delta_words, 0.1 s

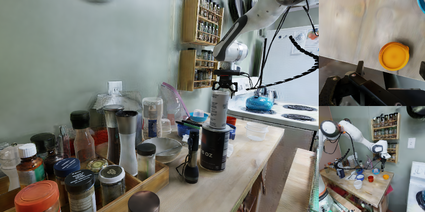R 411 175 1051, -1 100 -2, -88 0 48, 87. Camera 313, 0 22 98, 100 -2 0

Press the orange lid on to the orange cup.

R right 1 up 1 tipaway 1 open 1
